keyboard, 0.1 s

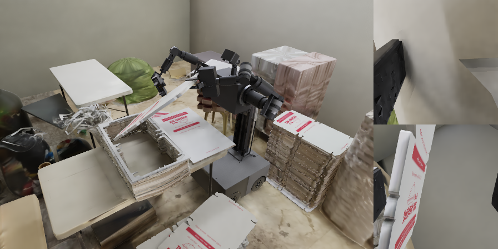R -210 804 1631, 1 -22 -97, -47 -86 19, 68. L 13 573 1234, -91 23 35, -21 -97 9, 38. Camera 1198, 0 56 83, 100 0 0

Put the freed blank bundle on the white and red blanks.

R> d20 r6 s22 k2 q2 l2 x1 L> r1 x38
